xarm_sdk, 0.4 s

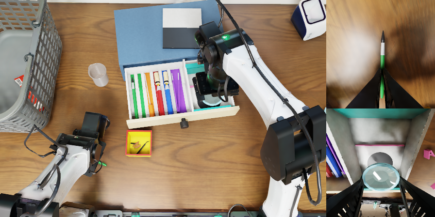R 348 -104 121, -5 -3 -100, 18 -98 2, 67. L 186 265 14, 10 24 -97, 93 -36 0, 7. Camera 33 39 898, 33 0 -94, 0 -100 0
right.set_servo_cartesian([348.4, -103.8, 121.2, 179.0, 3.1, 10.3])
right.set_gripper_position(590)
left.set_servo_cartesian([186.2, 265.0, 14.2, 179.8, -15.1, 68.7])
left.set_gripper_position(60)

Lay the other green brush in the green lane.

right.set_servo_cartesian([352.2, -102.5, 134.2, 179.6, 0.7, 8.3])
right.set_gripper_position(497)
left.set_servo_cartesian([183.5, 264.3, 12.2, 180.5, -14.6, 68.6])
left.set_gripper_position(0)
